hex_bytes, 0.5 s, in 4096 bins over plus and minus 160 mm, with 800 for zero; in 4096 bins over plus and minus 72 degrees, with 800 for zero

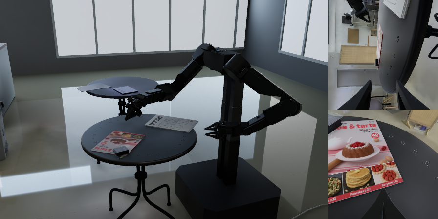R -234 707 1768, -55 56 -62, -80 -12 59, 0. L 248 734 1634, -98 16 15, 18 98 8, 34. Camera 791, 0 34 94, 100 0 0

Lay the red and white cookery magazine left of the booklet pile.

96F770C137F58018DAFFF49294779C9515EF84CA64
